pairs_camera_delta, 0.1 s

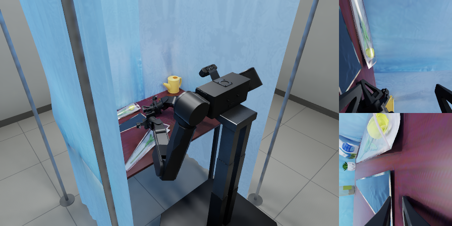R -160 -1 1825, -86 48 16, 41 47 78, 15. L -166 3 1617, -59 -48 65, 1 -81 -58, 99. Camera 1045, 0 -83 -56

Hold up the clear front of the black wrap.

R: position x=-5 y=+12 z=-7 rotation rx=-0.1 ry=+0.0 rz=-1.3 grip=+1 | L: position x=+0 y=+0 z=+0
